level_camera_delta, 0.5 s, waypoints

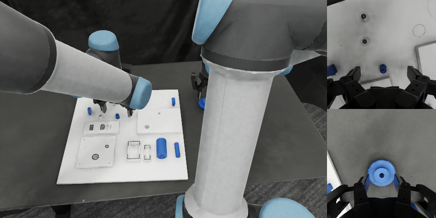R 162 676 689, 0 100 0, 98 0 -22, 46. L -159 693 622, 1 100 0, 98 -1 -21, 85. Camera 726, 0 74 68, 100 0 0

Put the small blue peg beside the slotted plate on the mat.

R500500500500500500501 L499502498499500500496
